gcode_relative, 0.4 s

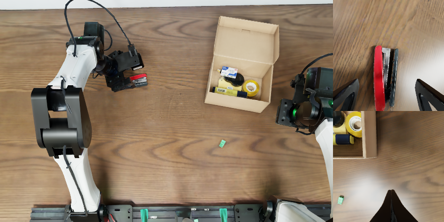R 272 -297 141, 29 -6 -95, -20 -98 -1, 0. L 438 169 59, 10 -49 -87, -96 -27 4, 70. Camera 28 37 895, 33 1 -95, -1 -100 -1

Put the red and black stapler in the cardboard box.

T2 G91 G1 X-0.3 Y4.7 Z-10.9 A-0.1 B0.0 C-1.5 S70.3
